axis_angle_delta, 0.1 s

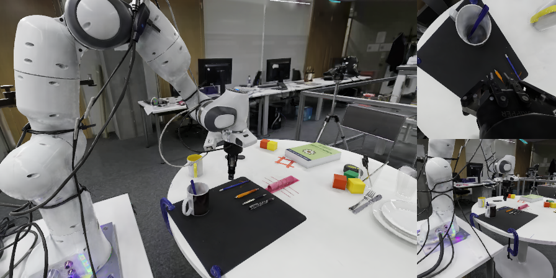R 540 35 132, 1 10 -99, 59 80 8, 30. Camera 129 -579 578, 42 83 -36, 88 -47 -3

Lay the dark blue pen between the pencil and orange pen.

position: -8.2 -0.8 2.6; rotation: 0.15 0.13 -0.98 29.6; gripper: 3.0
